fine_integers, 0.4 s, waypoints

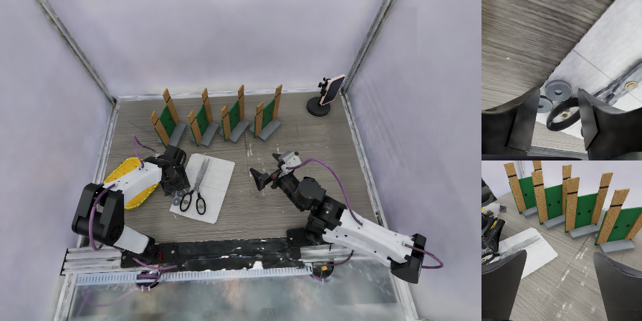R 208 -137 242, 86 50 1, 50 -86 0, 87. L 234 195 19, 21 5 -98, 26 -96 1, 49. Camera -154 -35 977, 46 -3 -89, -11 -99 -2
20817,-13669,24163,-19116,-5156,-19320,8700,23432,19463,1943,-30790,-4144,-3293,4926

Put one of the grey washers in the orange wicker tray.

20796,-13701,24109,-19196,-5104,-19351,8700,23673,19560,1916,-30807,-3979,-3379,4838
